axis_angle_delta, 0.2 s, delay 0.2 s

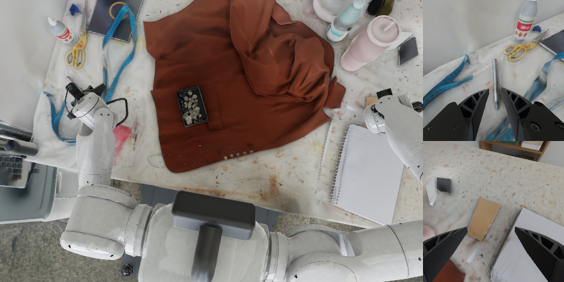R 442 -499 97, 30 -46 -84, -90 -44 -8, 89. L 329 497 49, 35 55 -76, 84 -54 -1, 33. Camera 98 10 1072, 15 3 -99, 19 -98 0

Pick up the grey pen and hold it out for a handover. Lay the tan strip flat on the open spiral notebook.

right position: 5.3 -2.2 -4.7; rotation: 0.12 0.22 -0.97 20.9
left position: 0.3 0.0 -0.3; rotation: -0.17 -0.01 0.99 3.1; gripper: 3.3
